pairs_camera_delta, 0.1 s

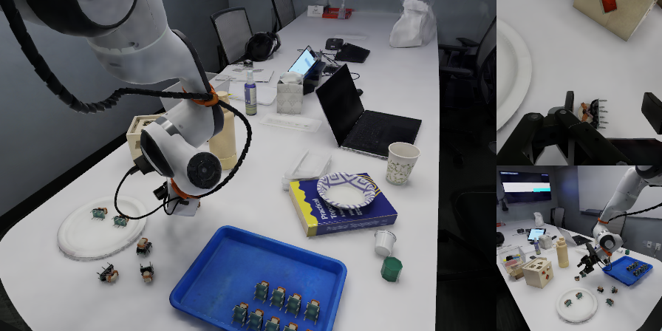R -210 49 925, -38 11 92, 76 -53 38, 69. Camera 641, -4 -83 -56

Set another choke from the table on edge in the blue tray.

position x=-3 y=+13 z=+5 rotation rx=-1.0 ry=+0.6 rz=+1.1 grip=-1
